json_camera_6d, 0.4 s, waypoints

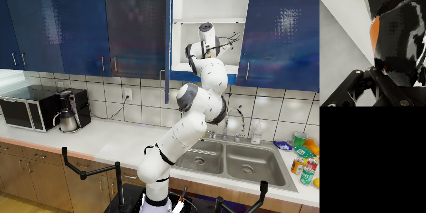R 342 -315 1307, 31 27 91, -69 72 2, 51. Camera 1102, 0 -93 -37
{"arm": {"position": [0.342, -0.315, 1.307], "rotation": [0.654, 0.634, -0.413, -0.690, 0.723, 0.016], "gripper": 0.051}}

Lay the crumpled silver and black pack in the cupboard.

{"arm": {"position": [0.377, -0.334, 1.356], "rotation": [0.507, 0.723, -0.469, -0.771, 0.624, 0.127], "gripper": 0.012}}
